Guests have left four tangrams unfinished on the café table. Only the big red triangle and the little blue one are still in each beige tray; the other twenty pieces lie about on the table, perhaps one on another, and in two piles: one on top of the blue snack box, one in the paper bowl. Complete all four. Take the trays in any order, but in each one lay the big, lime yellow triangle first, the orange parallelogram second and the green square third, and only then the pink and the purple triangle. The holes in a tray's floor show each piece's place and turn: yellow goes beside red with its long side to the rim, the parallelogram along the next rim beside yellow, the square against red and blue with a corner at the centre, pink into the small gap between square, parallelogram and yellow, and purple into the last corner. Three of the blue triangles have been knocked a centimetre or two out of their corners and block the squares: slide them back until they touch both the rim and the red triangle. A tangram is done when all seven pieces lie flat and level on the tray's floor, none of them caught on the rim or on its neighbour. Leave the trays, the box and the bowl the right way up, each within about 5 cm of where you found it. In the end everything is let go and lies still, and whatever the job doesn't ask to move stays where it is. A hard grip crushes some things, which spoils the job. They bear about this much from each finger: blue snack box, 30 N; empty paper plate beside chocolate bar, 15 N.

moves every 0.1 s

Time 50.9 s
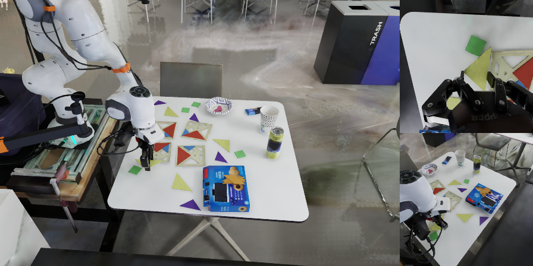C541 R445727454498600495499505600058e384570487

R493486530494436505500
R494486530494436505500
R494487530494436506500
R495488529494436506500
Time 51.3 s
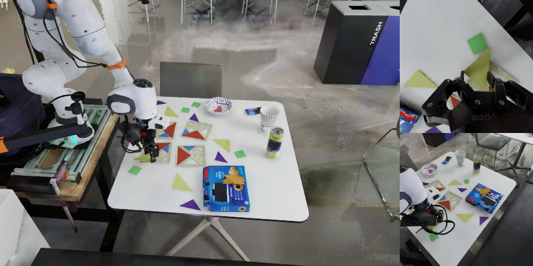C541 R444726464497599490437506578058e383569490

R495491528494436507500
R495493528494436507500
R495500524495443507500
R495506521495450507500
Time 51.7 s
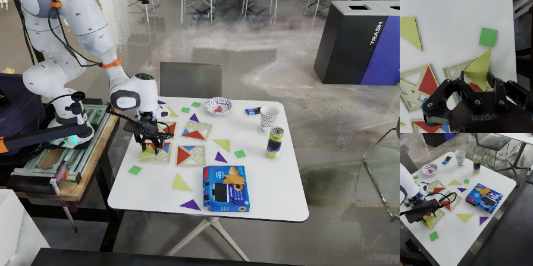C541 R443728474497599486403501526058e383569492

R496509512496467504500
R498512505497481502500
R500508499498491500500
R502503494498497499500
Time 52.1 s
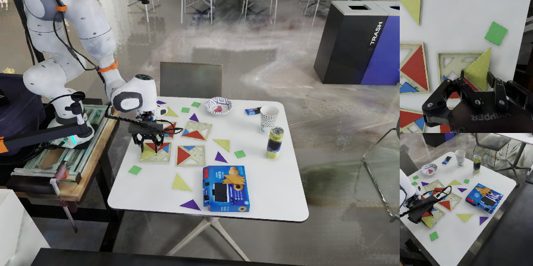C541 R441732478497599484400498503058e386570491

R505498492
R506495492497501498500
R506494493497501498500
R505494493497501498500
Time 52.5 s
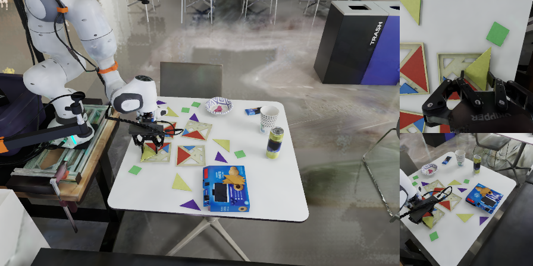C541 R442732477498599484400498503058e387571490

R504494494497501499500
R502495496
R500496497
R499496498
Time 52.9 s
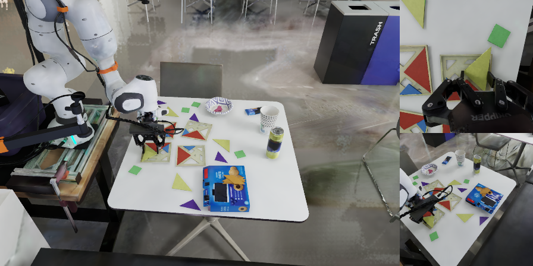C541 R443732476499599483400499504058e387571490

R498497498
R497497498
R497499499
R497499500
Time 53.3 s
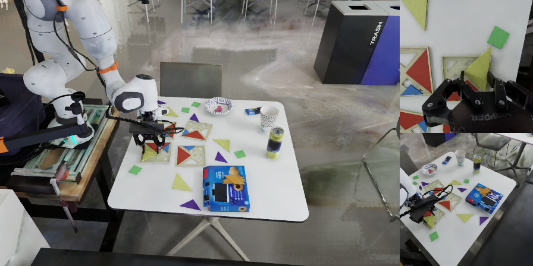C541 R443731476499598482400499504058e387570491

R497500501
R497500501
R498500501
R498500501
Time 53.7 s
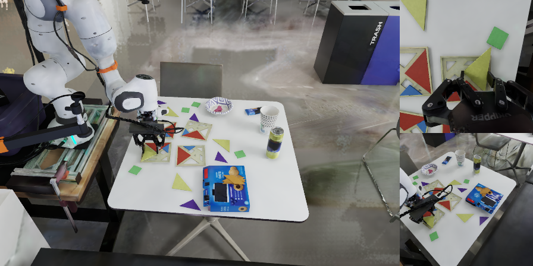C541 R443731476498598482400499504058e387570491

hold
hold
hold
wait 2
R500496503490497502500
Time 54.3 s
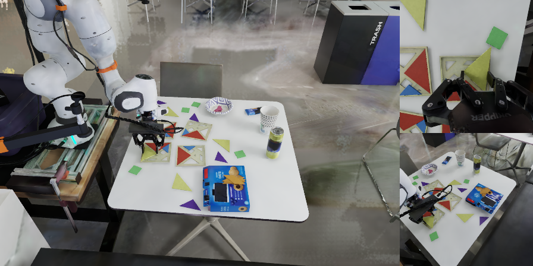C541 R442731476498598481400498504058e386570492

R499491505479493504500
R501497506481493503500
R506503505487496500500
R508506500494498499500
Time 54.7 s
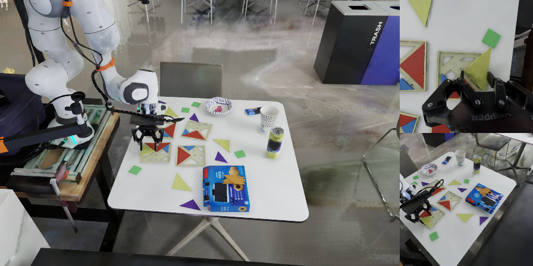C541 R440730478496594465400495499058e386569496

R506508496
R506508498
R505509501
R505509503
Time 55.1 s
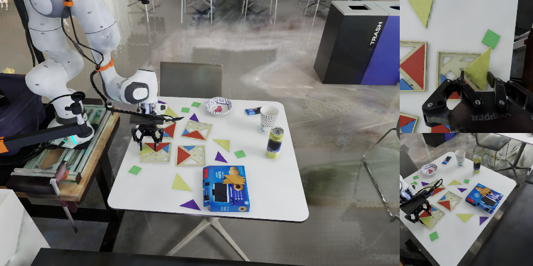C541 R440730478496593464400496499058e387569496

R504509505
R504509507
R503509507
R503509506
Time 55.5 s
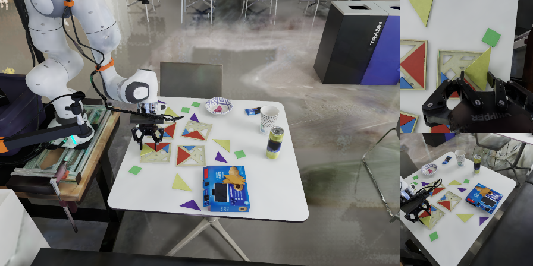C541 R440730479497593464400496499058e387570496

R503508504
R503508503
R503508503
R503508503
R503508503
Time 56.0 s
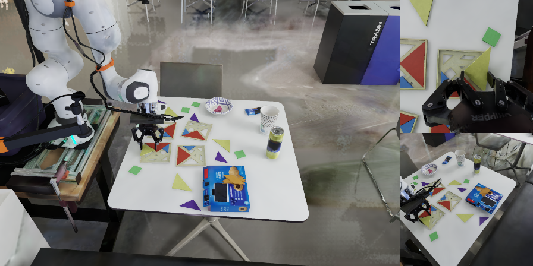C541 R440731480497593464400496498058e387570496

R503507503
R503506502
R503503501
R502501500
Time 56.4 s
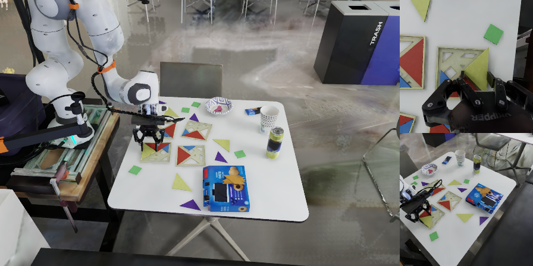C541 R440733481496593464400495498058e390571495

R502498499
R501497499
R501497499
R500497499
R500497499
R500497499
R500497499
R499497499
R499497499
R500496499
